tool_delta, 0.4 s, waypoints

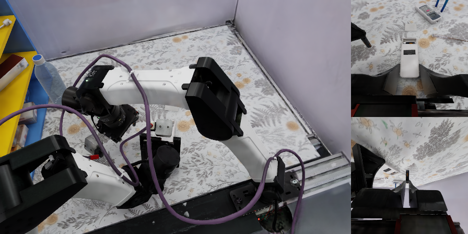R -130 608 420, 8 96 28, -82 -10 56, 9. L -40 680 369, 11 37 92, 99 0 -11, 55. Camera 702, 0 82 57, 100 0 0

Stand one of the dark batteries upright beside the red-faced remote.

R513508518501474474491 L500500500500500500485
